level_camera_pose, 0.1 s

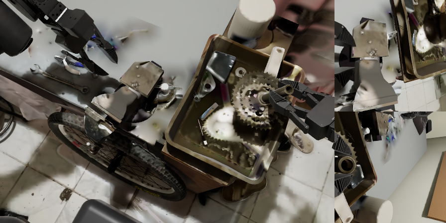R 271 611 252, -59 41 69, 75 -1 66, 29. L -153 668 346, 52 81 -26, -56 9 -82, 35. Camera 1569, 1 95 31, 100 -1 0
R568653313441541569575499566029 L462667336552581474444509418035

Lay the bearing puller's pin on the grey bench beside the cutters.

R568653313441541569575499566000 L470667332549582472437511423034
